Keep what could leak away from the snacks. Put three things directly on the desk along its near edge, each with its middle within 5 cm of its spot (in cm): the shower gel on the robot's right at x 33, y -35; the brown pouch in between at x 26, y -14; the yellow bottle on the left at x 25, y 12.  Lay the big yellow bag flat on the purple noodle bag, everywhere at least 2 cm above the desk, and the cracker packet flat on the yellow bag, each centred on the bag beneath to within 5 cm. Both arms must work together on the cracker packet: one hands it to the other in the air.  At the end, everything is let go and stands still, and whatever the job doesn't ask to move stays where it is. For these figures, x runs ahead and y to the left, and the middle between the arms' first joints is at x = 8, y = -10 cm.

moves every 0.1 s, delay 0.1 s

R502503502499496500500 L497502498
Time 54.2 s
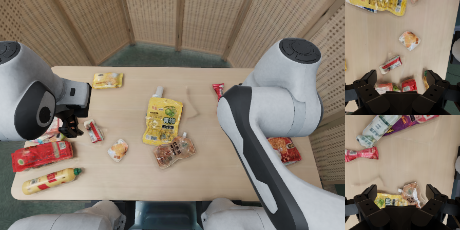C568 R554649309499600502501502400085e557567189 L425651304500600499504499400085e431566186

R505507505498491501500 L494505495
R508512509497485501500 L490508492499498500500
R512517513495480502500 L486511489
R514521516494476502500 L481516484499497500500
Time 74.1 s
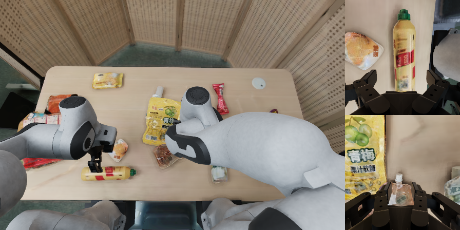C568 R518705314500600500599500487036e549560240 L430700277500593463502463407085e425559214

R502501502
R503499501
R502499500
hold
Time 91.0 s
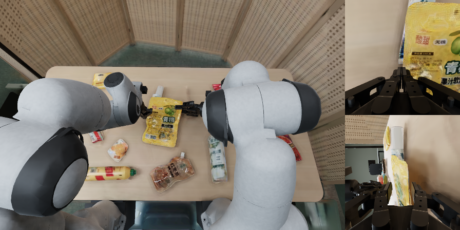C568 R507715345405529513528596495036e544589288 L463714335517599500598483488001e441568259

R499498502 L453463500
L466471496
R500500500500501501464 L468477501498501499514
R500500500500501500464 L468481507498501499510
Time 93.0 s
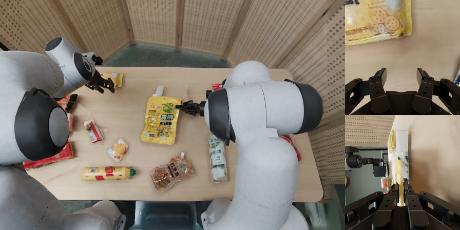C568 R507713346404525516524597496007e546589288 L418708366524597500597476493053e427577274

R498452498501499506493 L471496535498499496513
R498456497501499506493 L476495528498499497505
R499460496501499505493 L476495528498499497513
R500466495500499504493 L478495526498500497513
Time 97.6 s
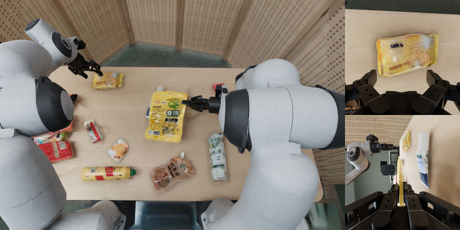C568 R515697344403518515518598497007e551581281 L400708386531595498595469496085e418592287

R538499492502499500494
R538500491502498500494
R543500490503498500494
R537500492
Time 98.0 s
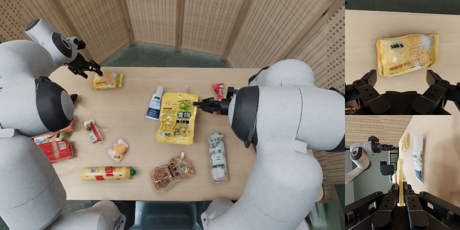C568 R527696342403518515518598499007e556581282 L400708386530595499595469496085e418592287

R540500491
R541501490502498500494
R545501489502497500494
R538500492e520506503
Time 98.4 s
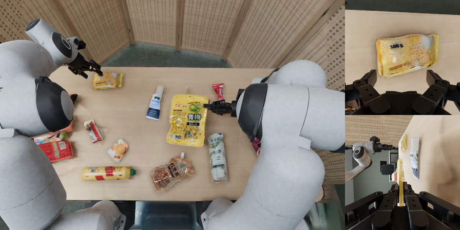C568 R539696339403518515519598500007e561583283 L400708386531595499595469496085e418592287

R540500492e522507503
R542500491502498500494
R545500490503498500494
R537500492
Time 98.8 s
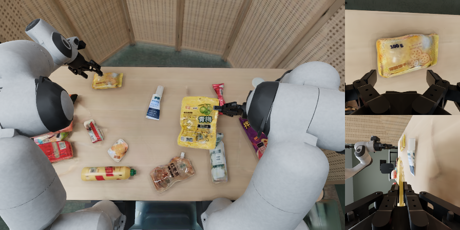C568 R553697337403518515519598502007e567585284 L400708386531595499595469496085e418592287

R539501492
R541501491502498500494
R546501490502497500494
R539501491502497500494
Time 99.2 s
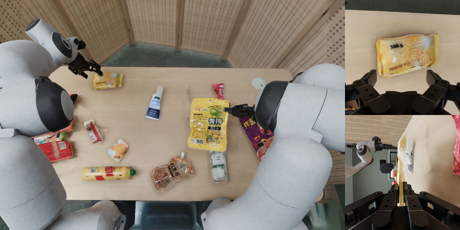C568 R563697335403518515519598503007e572587285 L400708386531595499595469496085e418592287

R541501491
R542501490502498499494
R546501490502497499494e527514501
R539501491502498500494e523511500
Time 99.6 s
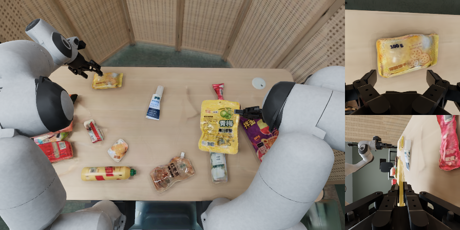C568 R576697332403519514520598505007e578591286 L400708386531595499595469496085e418592287

R541500491
R542500491502498500494
R545501491502497500494
R538501493502497500494
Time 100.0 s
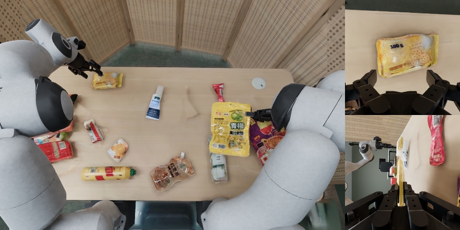C568 R588697330403519515520598506007e585594286 L400708386531595499595469496085e418592287

R540501492502497500494
R543501491502497500494
R547501490502497500494
R540501491502497500494
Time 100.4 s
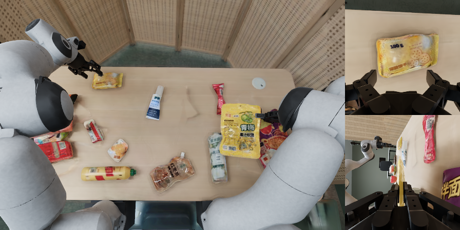C568 R598697328403519514520598507007e590598286 L400708386531595499595469496085e418592287

R542502490502497499494e528519494
R544502490502497499494e530520492
R548501490503497500494
R540500493503497500494
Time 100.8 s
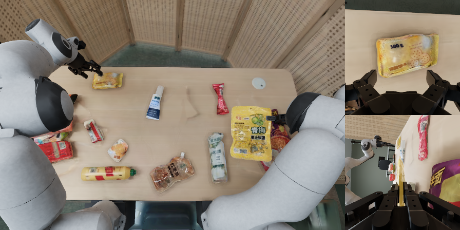C568 R610697326403519514521597509007e597603285 L400708386531595499595469496085e418592287

R542501492502497500494
R543502492502497500494
R547502492502496500494
R539501493502497500494
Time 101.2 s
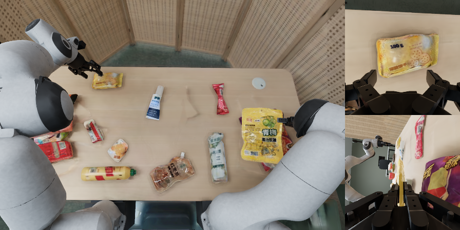C568 R622697323403519514521597511007e604608282 L400708386531595499595469496085e418592287

R540508493501497500494
R537513493501497500494
R535516494501497500494
R527513496
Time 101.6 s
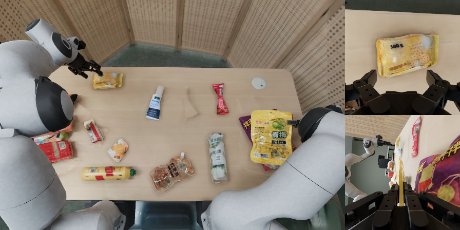C568 R632699321403519513521597513007e611616280 L400708386531595499595469496085e418592287

R518515498
R511515501
R508516503
R507517503
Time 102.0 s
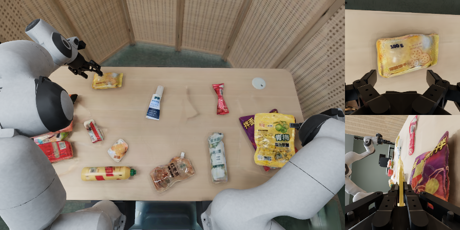C568 R636703320402518512519597514007e615623278 L400708386531595499595469496085e418592287

R507516502
R507514502
R508514502
R508515502e508510493
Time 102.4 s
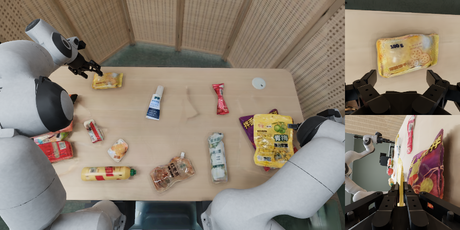C568 R636706320402517511519597513007e616626278 L400708386531595499595469496085e418592287

R508516503
R508515502
R509514502500500496493
R508513503500500496493
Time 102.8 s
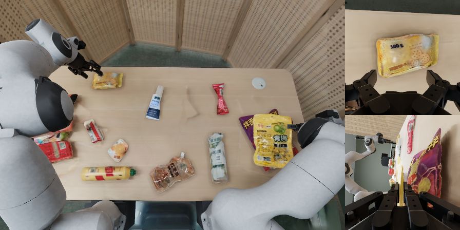C568 R636707320402515511517598513007e617627277 L400708386531595499595469496085e418592287

R508512503500500495493
R508511503501500495493
R508511503501500495493
R508511502501500496493
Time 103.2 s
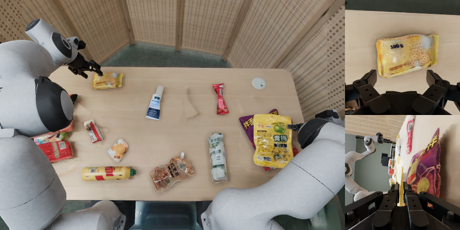C568 R636708320402516511517598513007e617628277 L400708386531595499595469496085e418592287

R507510502501500496493
R505508502
R503507501
R502506501
